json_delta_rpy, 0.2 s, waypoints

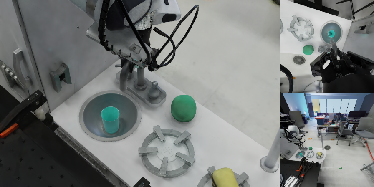R 610 177 150, -4 14 -99, -27 95 15, 20. Camera 160 -316 885, 44 44 -79, 71 -70 0

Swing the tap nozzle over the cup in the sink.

{"arm": {"position": {"x": -1.5, "y": 6.9, "z": 1.0}, "rotation": {"roll": -0.5, "pitch": -0.2, "yaw": -10.6}, "grip": 0.00}}
